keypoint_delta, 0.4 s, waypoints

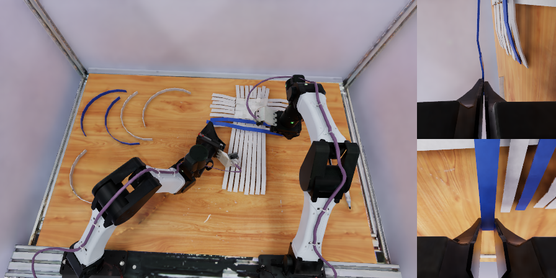R 294 807 382, -9 100 -3, 13 4 99, 14. L 9 783 408, 47 18 87, -13 98 -13, 1. Camera 855, 0 91 41, 100 0 0

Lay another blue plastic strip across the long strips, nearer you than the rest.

R508521504489498506485498478 L497527504500489502496498501
